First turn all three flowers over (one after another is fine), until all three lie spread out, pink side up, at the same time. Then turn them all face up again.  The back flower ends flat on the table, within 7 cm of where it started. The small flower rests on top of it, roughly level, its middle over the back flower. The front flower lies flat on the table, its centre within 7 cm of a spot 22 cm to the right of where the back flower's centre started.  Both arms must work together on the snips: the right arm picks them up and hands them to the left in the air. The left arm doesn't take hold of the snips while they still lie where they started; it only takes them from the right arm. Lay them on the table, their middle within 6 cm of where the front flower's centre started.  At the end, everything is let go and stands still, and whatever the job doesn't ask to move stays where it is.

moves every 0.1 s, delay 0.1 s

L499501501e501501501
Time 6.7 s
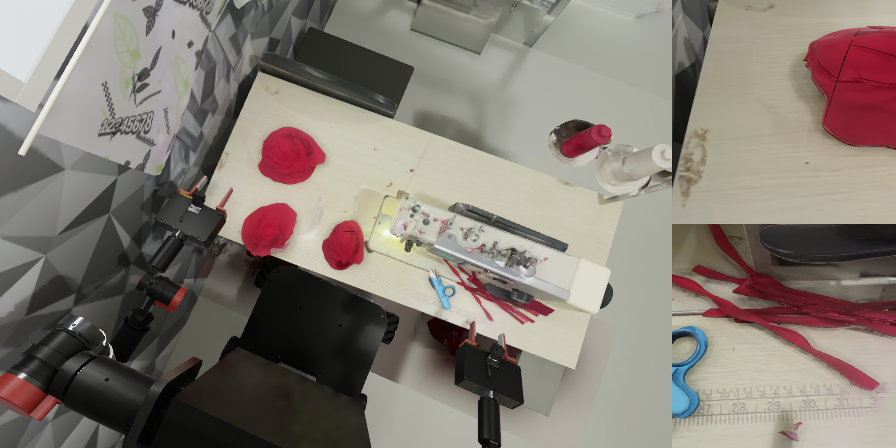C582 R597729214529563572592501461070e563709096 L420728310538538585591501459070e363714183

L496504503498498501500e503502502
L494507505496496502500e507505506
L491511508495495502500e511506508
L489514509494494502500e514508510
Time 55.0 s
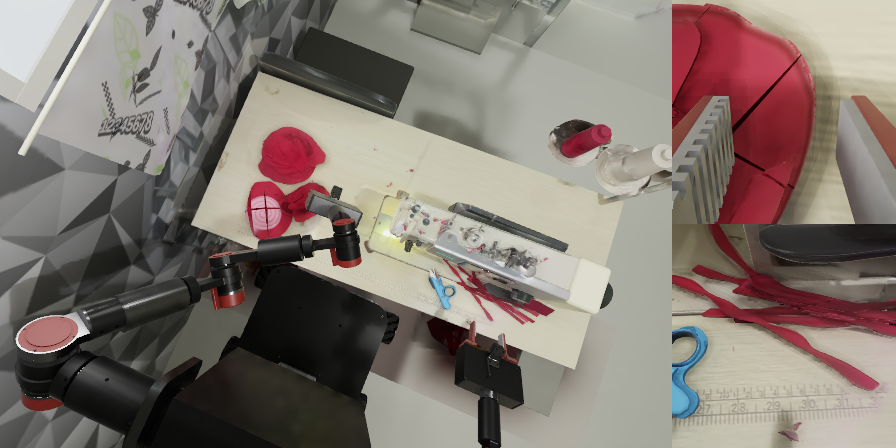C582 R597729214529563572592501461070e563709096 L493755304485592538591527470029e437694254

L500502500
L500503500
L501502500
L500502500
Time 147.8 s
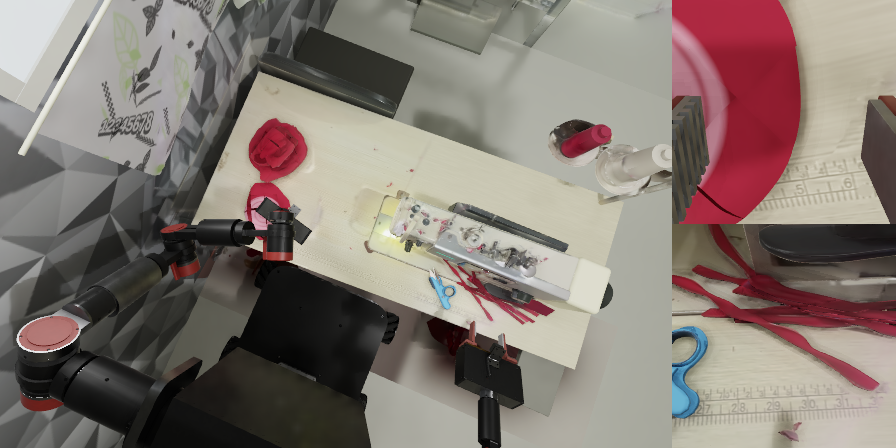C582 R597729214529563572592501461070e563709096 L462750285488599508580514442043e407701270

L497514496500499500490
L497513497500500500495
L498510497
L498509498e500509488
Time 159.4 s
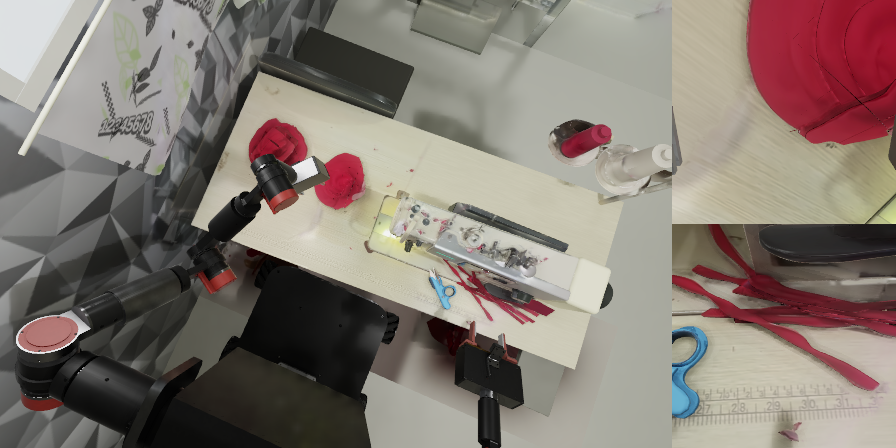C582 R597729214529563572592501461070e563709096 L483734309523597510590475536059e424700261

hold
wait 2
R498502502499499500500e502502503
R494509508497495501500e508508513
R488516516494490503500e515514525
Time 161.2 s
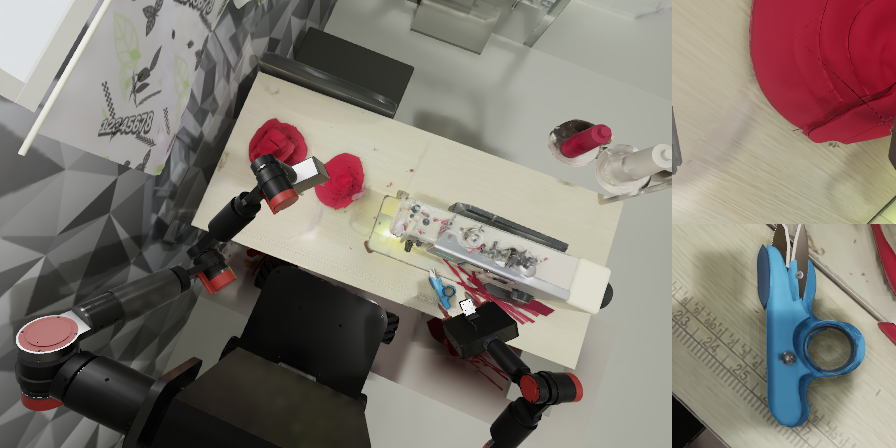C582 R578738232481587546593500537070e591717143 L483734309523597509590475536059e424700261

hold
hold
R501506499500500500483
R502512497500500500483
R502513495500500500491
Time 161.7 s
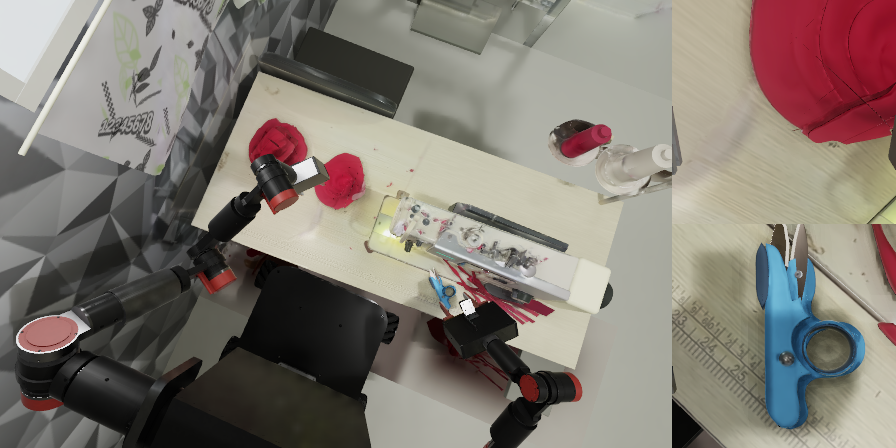C582 R578740232481586546593500538059e591718141 L483734309523597509590475536059e424700261

R502513495
R502513496
R502513496
R502513496
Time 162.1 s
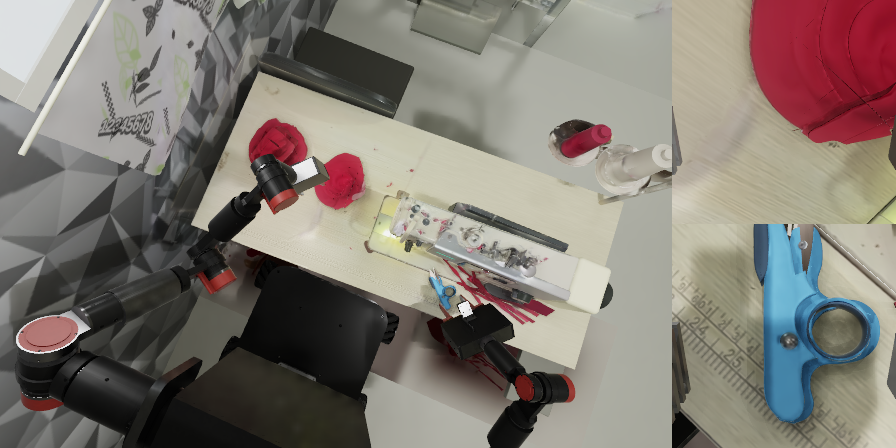C582 R579746230481586546592500538054e589718136 L483734309523597509590475536059e424700261

R501512496
R501511497500500501490
R501510498500500500490
R501509498500500500495
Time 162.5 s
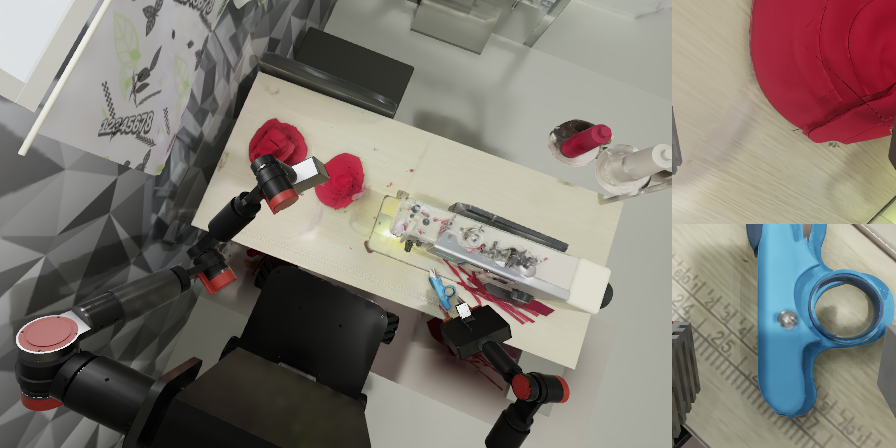C582 R580751229480586546593501538047e588718132 L483734309523597509590475536059e424700261

R501508499
R501507499
R500506499
R500506499
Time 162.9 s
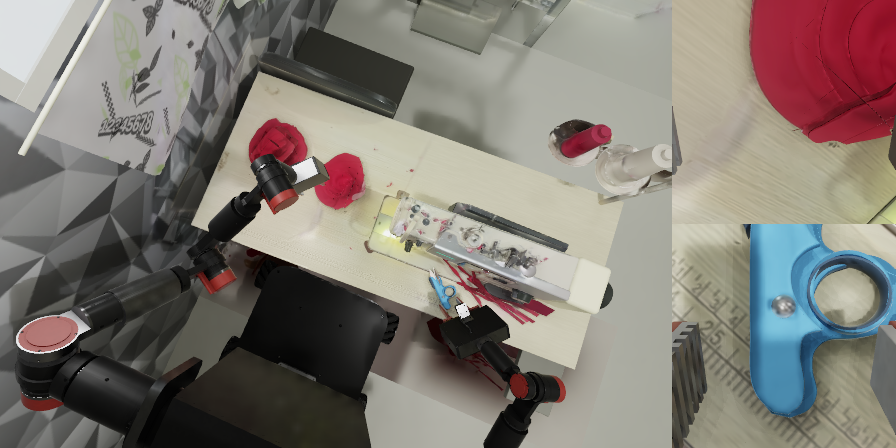C582 R580754228480586546593501538045e587718130 L483734309523597509590475536059e424700261

R500506499
R500505499
R500504499
R501504499
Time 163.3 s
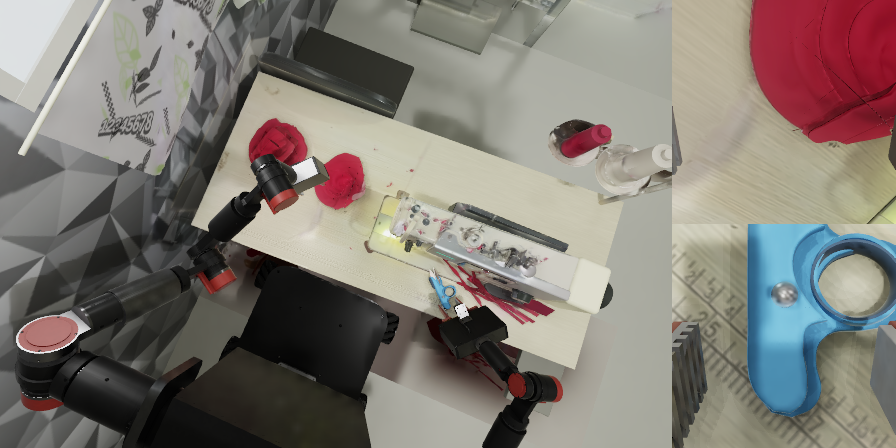C582 R581756228480586546593501538045e586718128 L483734309523597509590475536059e424700261

R501504500
R500503500
R500503499
R500503499
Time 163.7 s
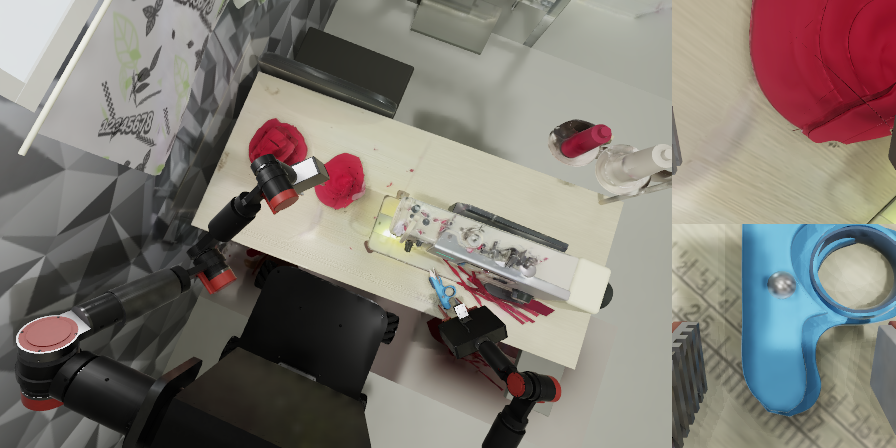C582 R581758228480586546593501538045e586718128 L483734309523597509590475536059e424700261

R500503499
R500503500
R500503500
R500503499
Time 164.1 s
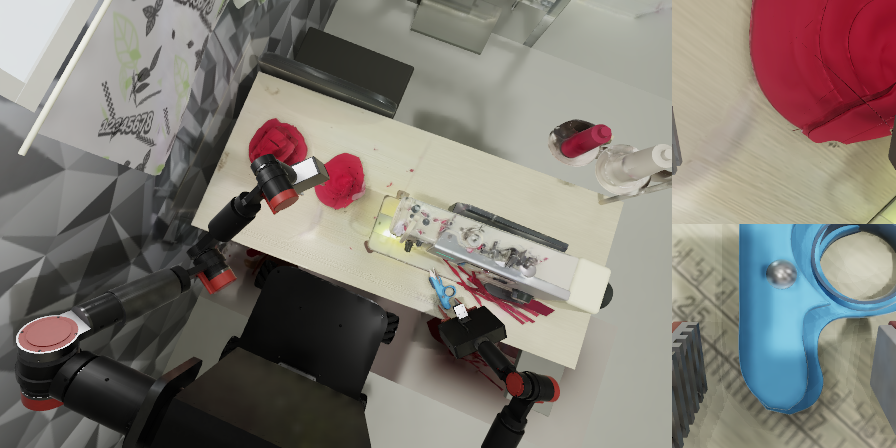C582 R581759227480586546593501538045e586718127 L483734309523597509590475536059e424700261

R501503499
R500504500
R500503500
R500501500501500500460
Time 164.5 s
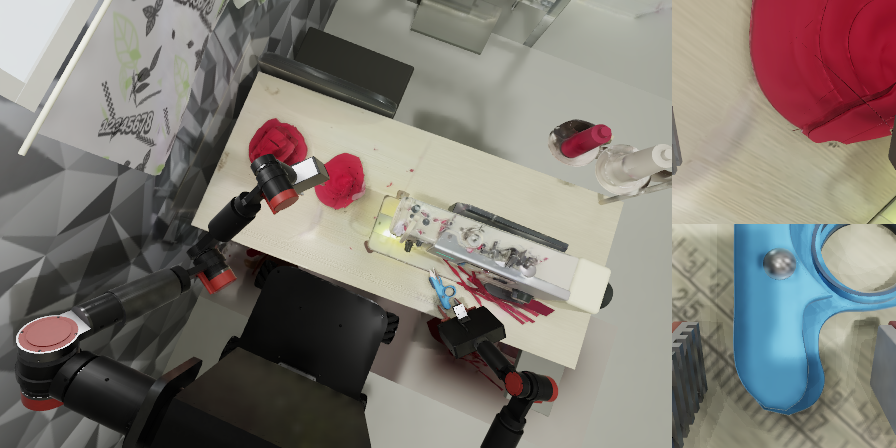C582 R581760227480586546593501538045e585718126 L483734309523597509590475536059e424700261

R500500500501500500460
R500500500500500500466
R500500500500500500478
R500500500500500500484
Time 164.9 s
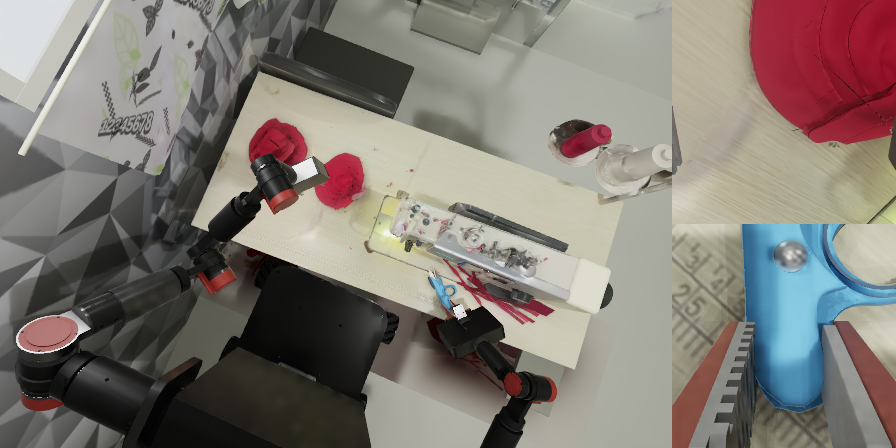C582 R581761227480586547592500538017e585718126 L483734309523597509590475536059e424700261

R500500500500500500484
R500500500500500500484
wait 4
L502498501501501500500e500499501
L507494501503506499500e499498503
L513489501506513497500e497497506
L519483500508519496500e495496509
L524479497510524495500e495493512
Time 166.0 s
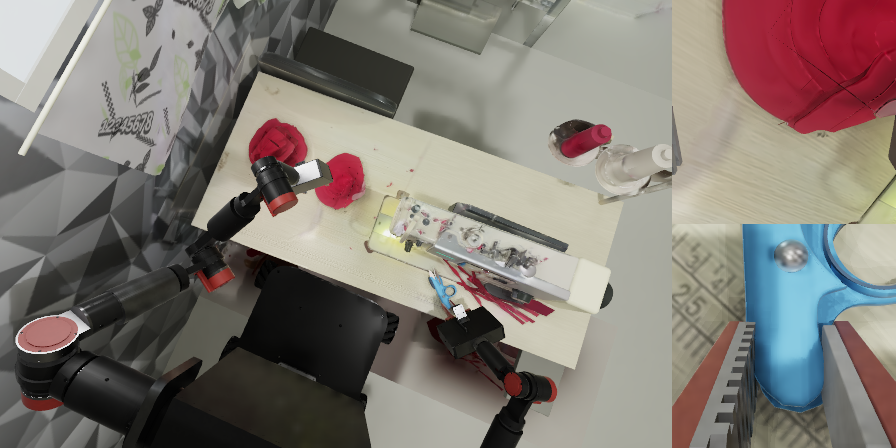C582 R581761227480586547592500538017e585718126 L487731309527596512593471521059e423699263

L528476494513529495500e493492514
L529474489514533495500e492491516
L529474482515536495500e492489516
L528476475516538496500e491488517
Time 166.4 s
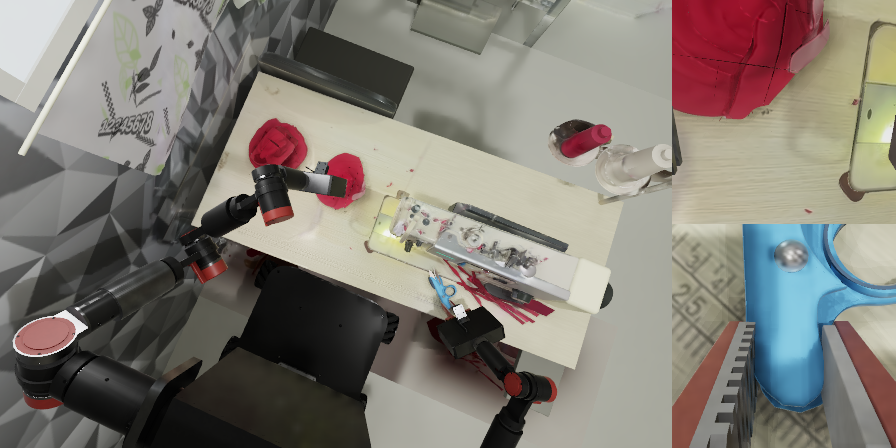C582 R581761227480586547592500538017e585718126 L499720305541590514589465470059e420695269

L525479468516539497500e491487518
L521483462515539497500e490486517
L516488458515539498500e490486516
L510493455514539498500e490486516
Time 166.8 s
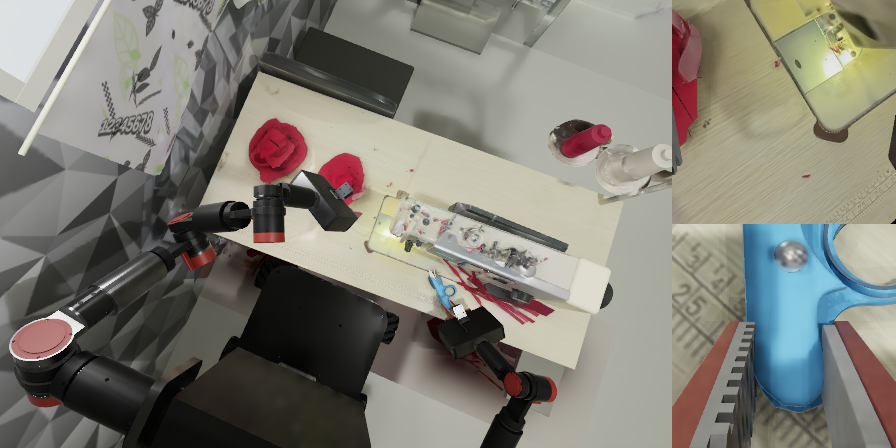C582 R581761227480586547592500538017e585718126 L510712289552585507551475418059e415690276

L504497453512537498500e489486514
L498500455510534499500e490487513
L494503457509532499500e491487512
L491505461507528499500e491489510
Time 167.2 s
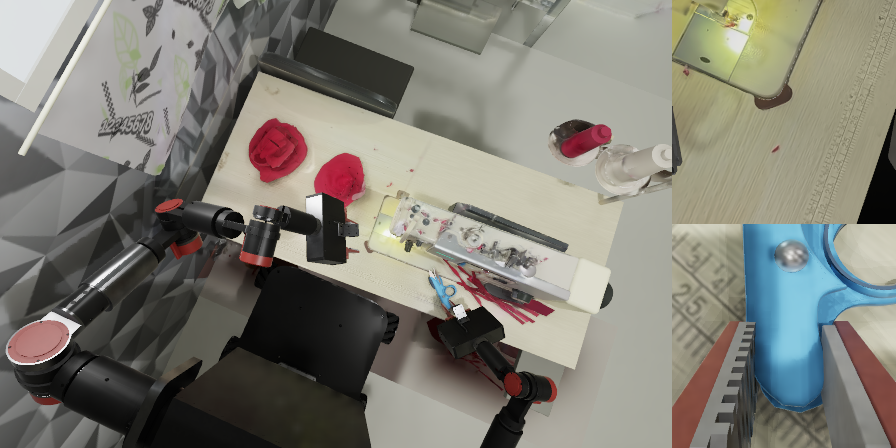C582 R581761227480586547592500538017e585718126 L511711269554584492498492400059e411684282

L489506467505523500500e493490508
L489505474504519500500e495492507
L491504481503514500500e496494505
L495502489501507500500e497496503
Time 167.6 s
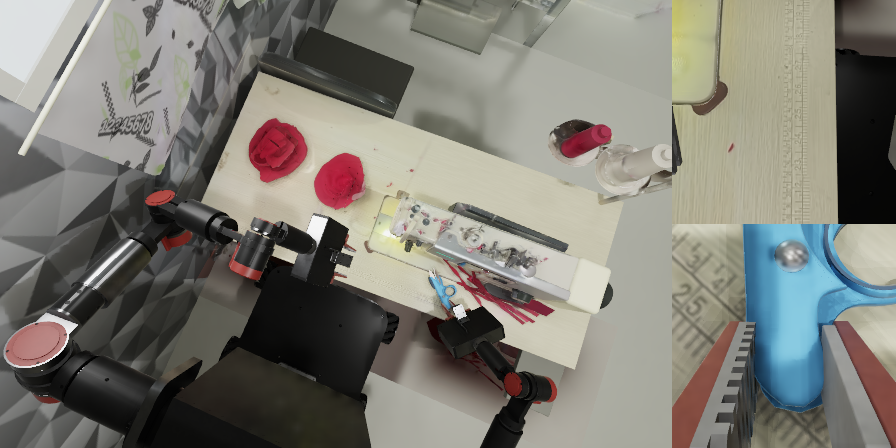C582 R581761227480586547592500538017e585718126 L507713255549585481465499406059e408681285

L499500497e499499501
hold
hold
hold
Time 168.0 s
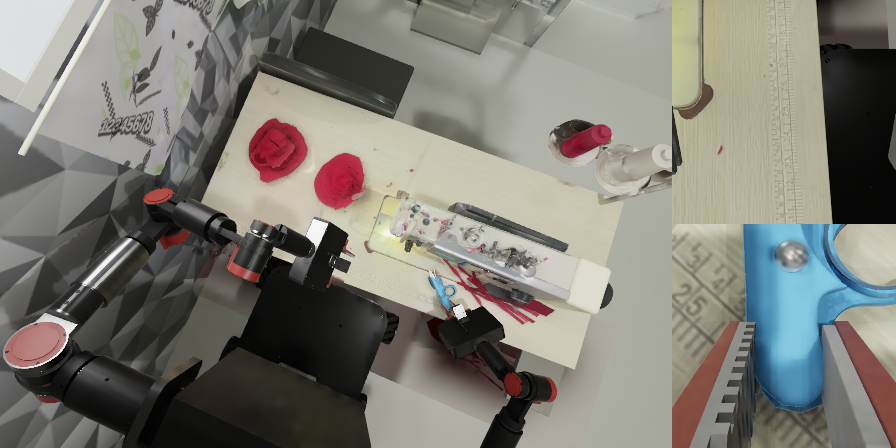C582 R581761227480586547592500538017e585718126 L506713254549585479461500408059e408680286

hold
R501486500
R500472500
R500468501
R500469500
R501483500
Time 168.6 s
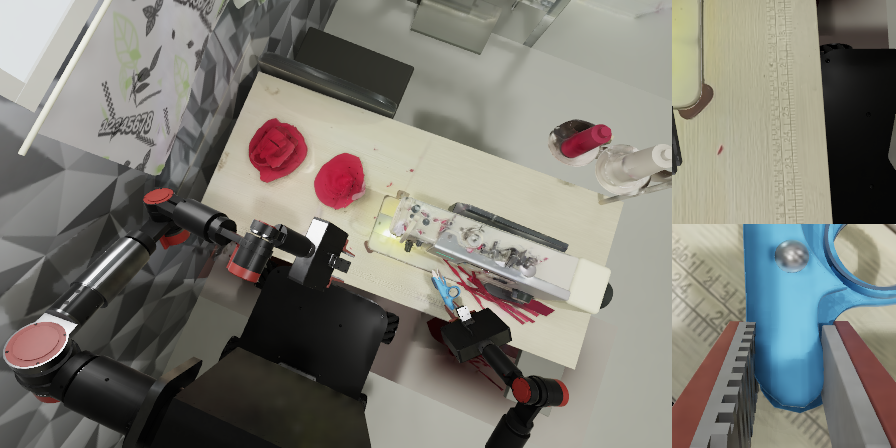C582 R580750227480586547593501538017e588717129 L506713254549585479461500408059e408680286

R501496500
hold
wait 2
R491499505500498501490e498502509
R468496518500491503490e491507529
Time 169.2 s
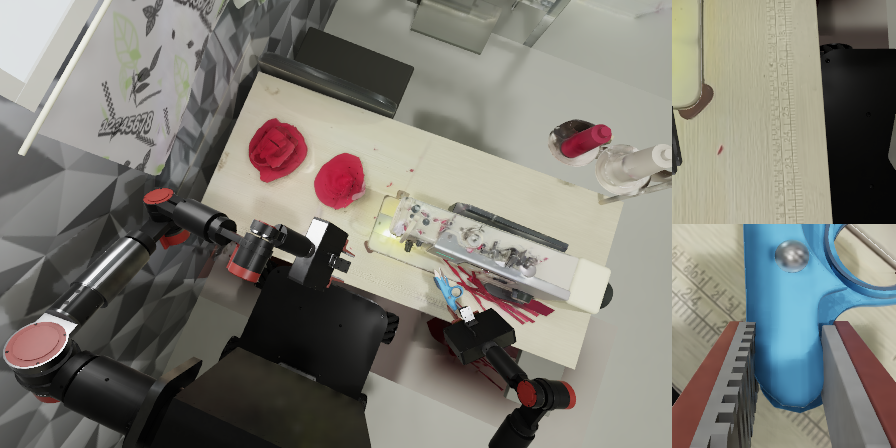C582 R580747227480586547592501539017e589718134 L506713254549585479461500408059e408680286

R441489532500482506490e484509554
R419477539501474506490e477505574
R409466537502468503490e473497584
R411459529502466499490e471487584
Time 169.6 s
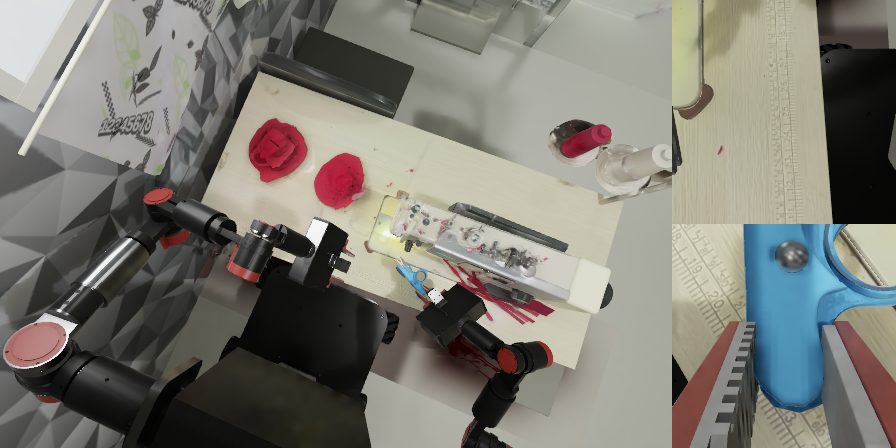C582 R553741240461584537576507565017e581719155 L506713254549585479461500408059e408680286

R424459518502468496490e472479575
R443467508503474494490e477478556
R467480503502484495490e486485533
R488491501501494498490e494493513
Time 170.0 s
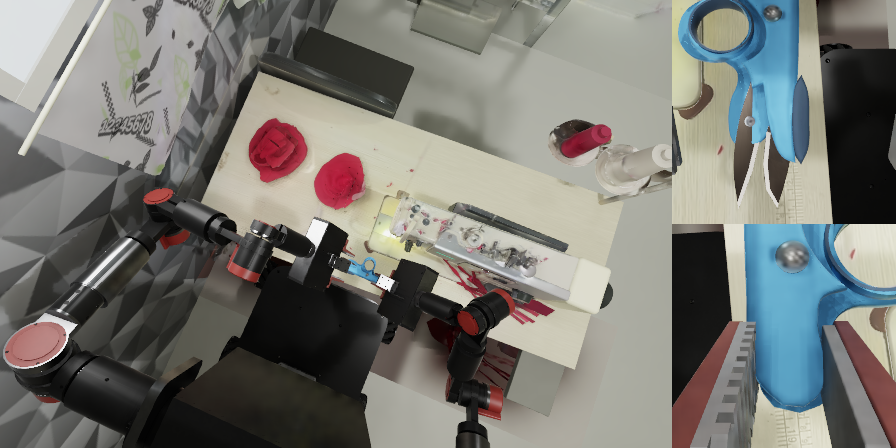C582 R523726246453586521542501591017e571713183 L506713254549585479461500408059e408680286

R498498500
hold
hold
hold
L501510498501499500490
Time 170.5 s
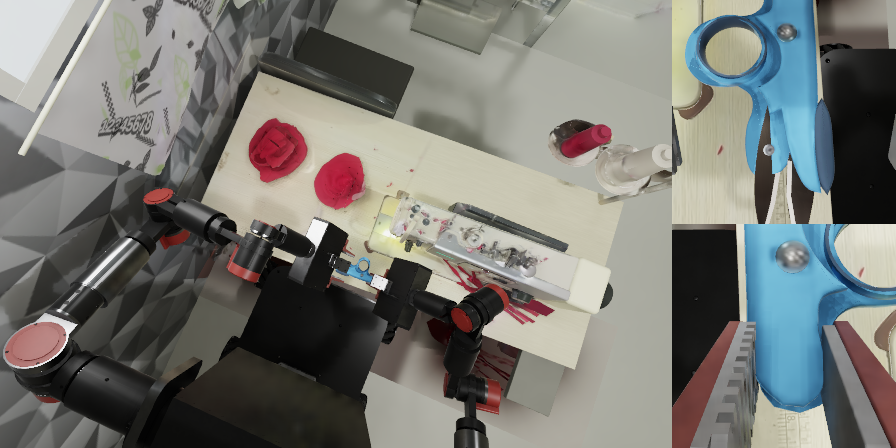C582 R522724246453586520539500592017e570711186 L506713254549585479461500408059e408680285

L503518497501498500490
L503517498500498500495e503528482
L502508498e505528481
L501508497
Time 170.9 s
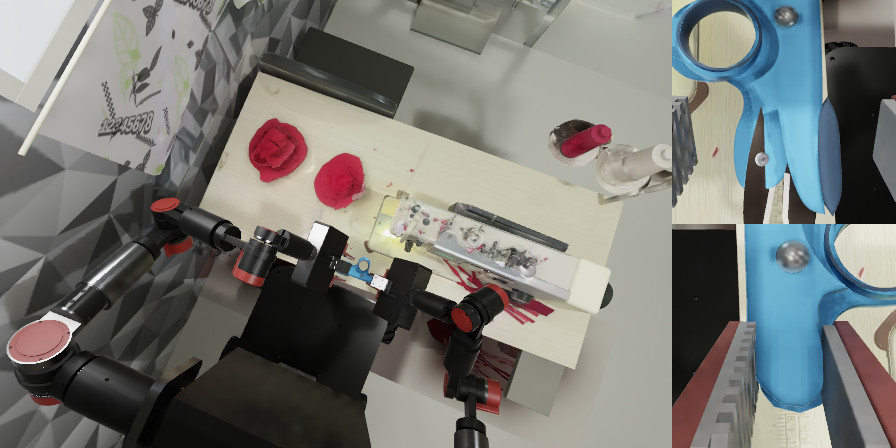C582 R522724246453586520539500592017e570711186 L506719253549585481463500407050e408687281

L501509499
L500508500e502520484
L500507500e504523479
L500506498
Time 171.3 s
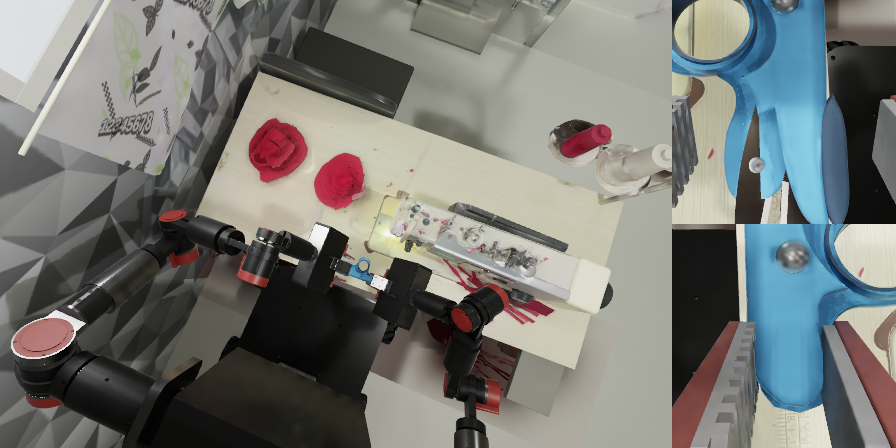C582 R522724246453586520539500592017e570711186 L507722253549585481462501407049e409693276

L500505499500499499500
L501505500e504516483
L500505500e508518479
L500505498
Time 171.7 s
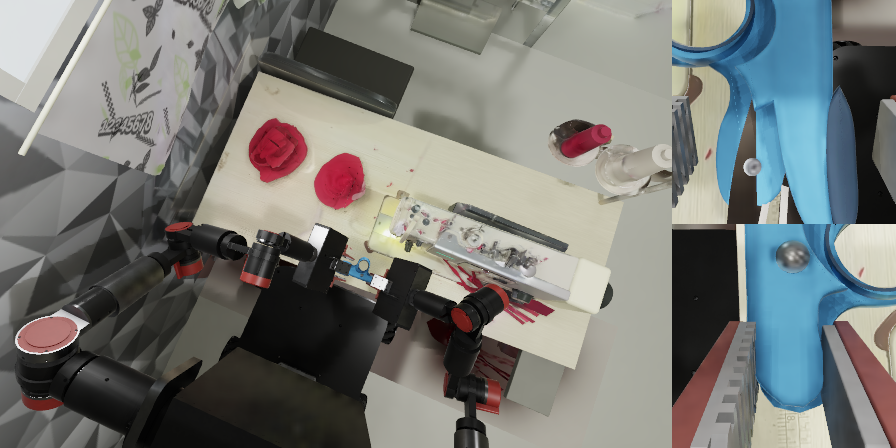C582 R522724246453586520539500592017e570711186 L507725253550585481463501407049e410699271

L500502499499500500460
L500500500500500500460e503503496
L500500500500500500461e503503496
R500500500499500500483 L500500499499500500472
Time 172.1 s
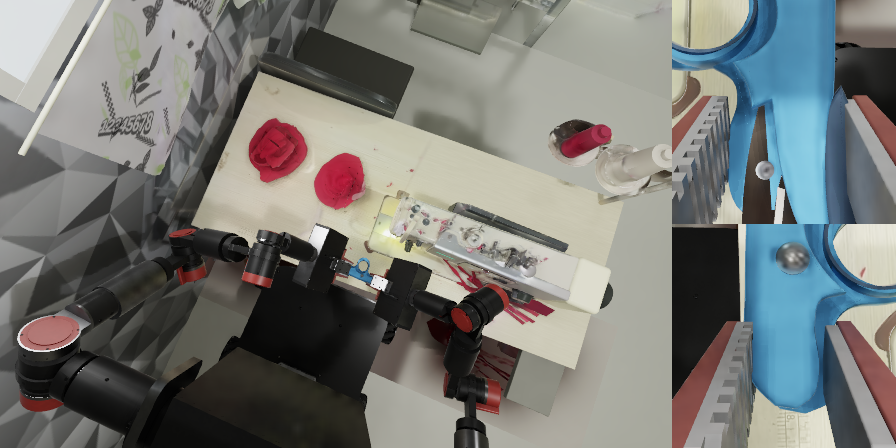C582 R522725246454586519538500592019e570711186 L507725252550584481463501407028e411701268

R500500500499500500481 L500500500500499500475
R500500500500501500481 L501500500500499500475
R500500500500501500481 L500500500500499501475
hold
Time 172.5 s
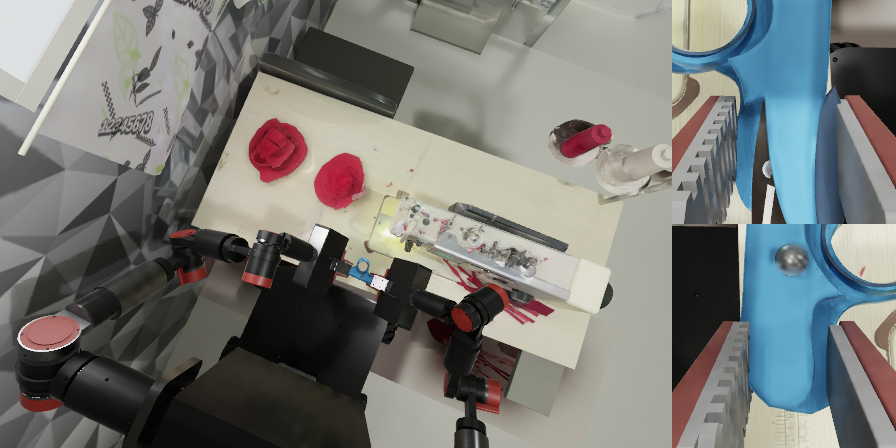C582 R522725246454587519538500593020e570711186 L507725252550585481463501407025e411702267

hold
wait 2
R500500500500500500517
R500500500500500500517
R500500500501498500512
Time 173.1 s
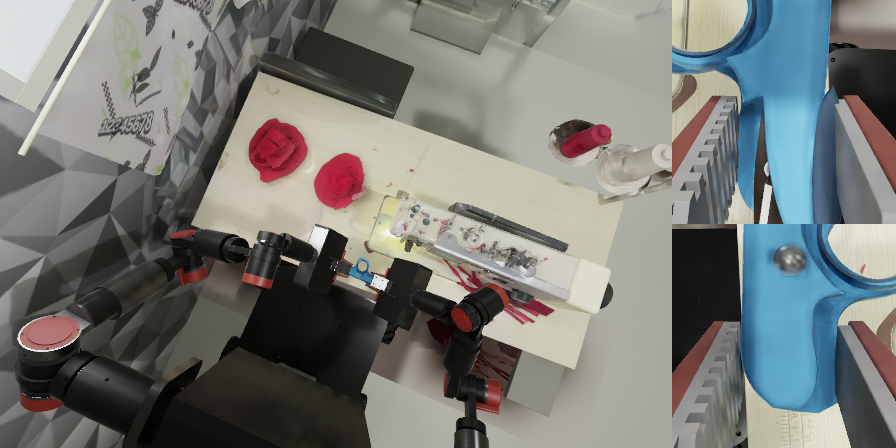C582 R522725246454587519540501592030e570711186 L507725252550585481465500406025e412702267

hold
hold
hold
R514485494
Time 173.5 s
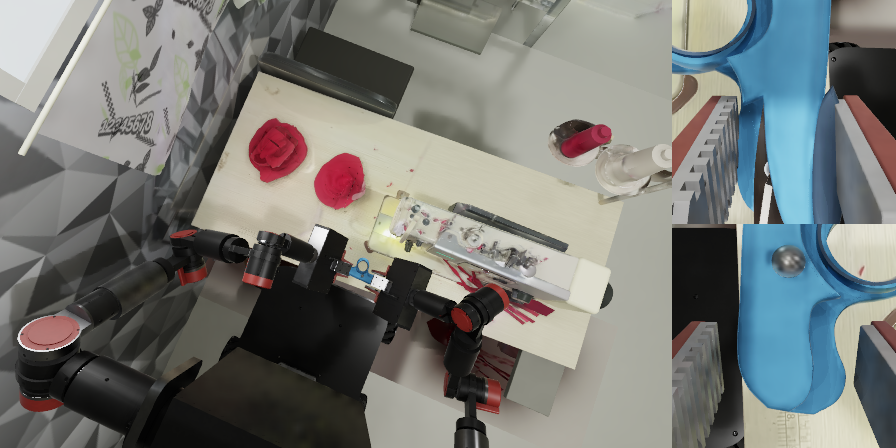C582 R522725246454586519539500592036e570711186 L507725252550585481464500407025e412702267

R528470488
R532465488
R532466488
R518481493
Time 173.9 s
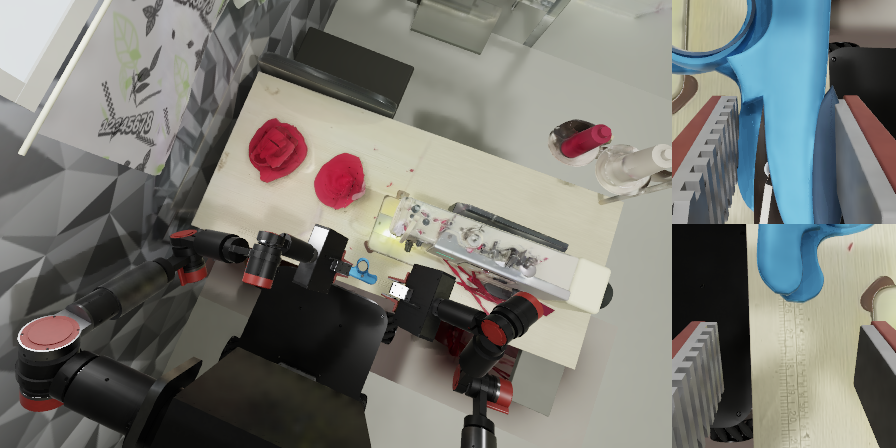C582 R533713241453586519538500592036e575707190 L507725252550585481464500407025e412702267

R504495499
hold
hold
L499501503e498502499
L494503509499501499490e494506496
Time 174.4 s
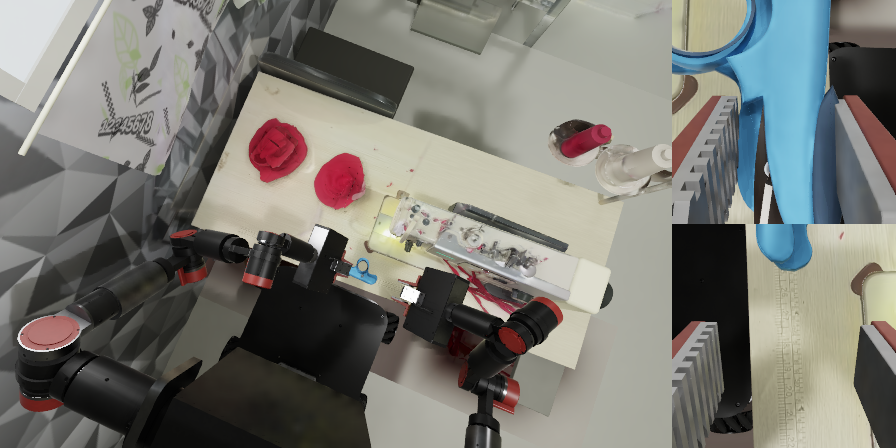C582 R536709240454586520539500592036e577705191 L507725252550585481464501407025e411702267

L487506517e488511492
L479509525498500499490e484514489
L471514529e479517485
L462519531498500499490e476519481
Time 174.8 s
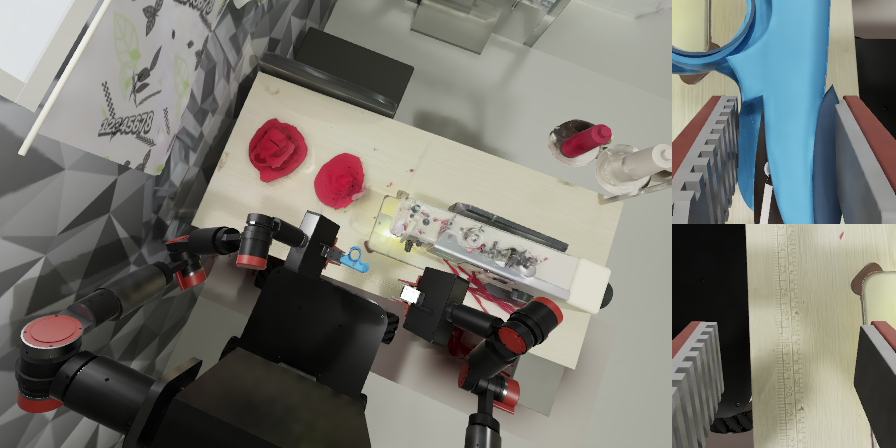C582 R536709240454586520539500592036e577705191 L500728262551584480462501407025e406706263

L453523532e473520478
L446527529e472519476
L442529525e473517475
L439529520500500501490e474514475
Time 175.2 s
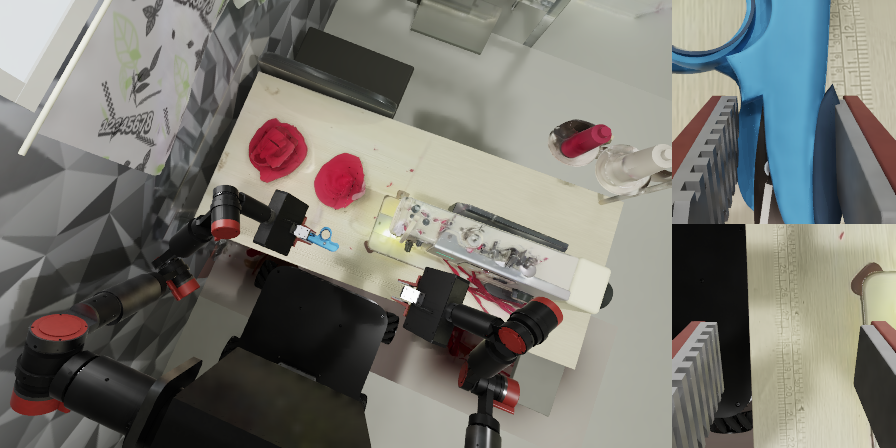C582 R536709240454586520539500592036e577705191 L479738275552583479462500408025e395714254

L439527514e476512475
L444524508500500502490e479509478
L452520504501501502490e482506482
L464514502e487504486
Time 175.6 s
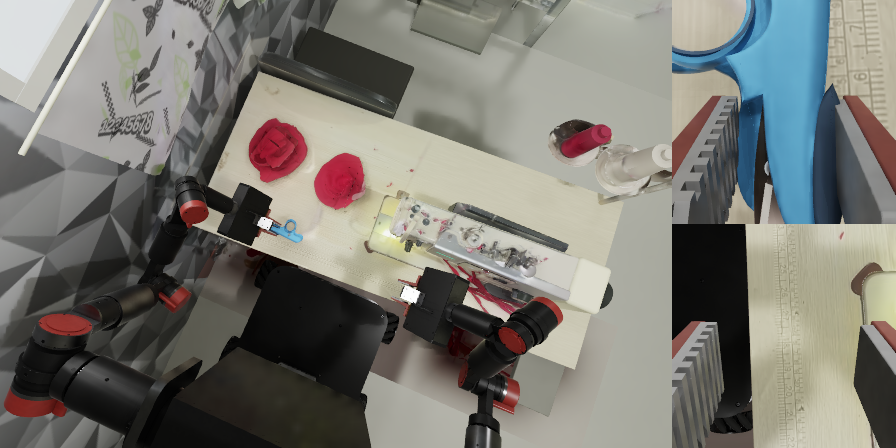C582 R536709240454586520539500592036e577705191 L454749281550584479461500408024e386719244

L479508501e493502492
L492503499e497501497
hold
hold
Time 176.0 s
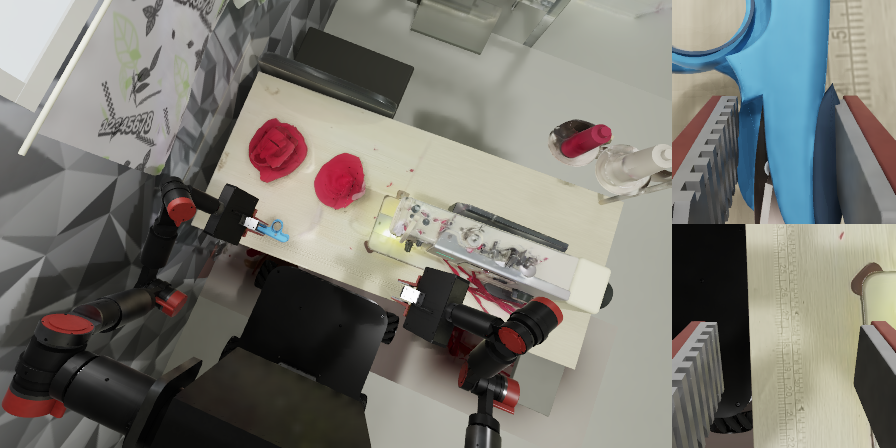C582 R536709240454586520539500592036e577705191 L446752281550584479461500408024e382720240

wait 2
L500507500
L501512500500500501490
L500512500
L500510500
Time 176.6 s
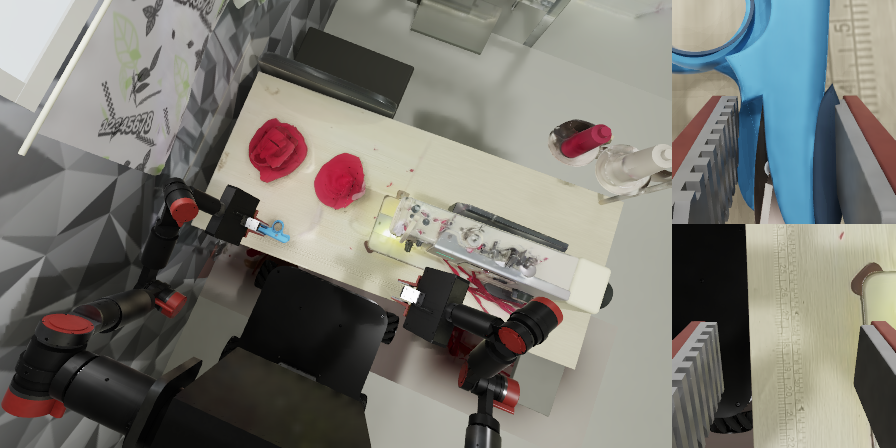C582 R536709240454586520539500592036e577705191 L446755281549584479461500408024e382721239

L500508500
L500506500
L500505500
L500504500
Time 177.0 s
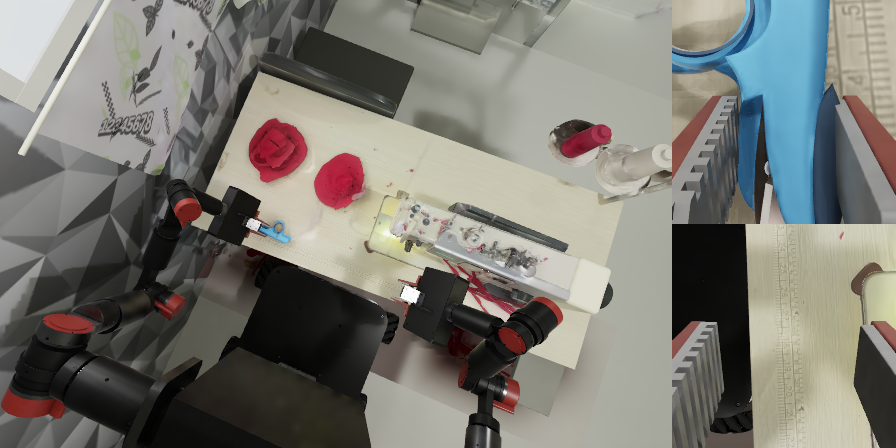C582 R536709240454586520539500592036e577705191 L446758281549584479461500408024e382721238

L500504500
L500505500
L500504500
hold
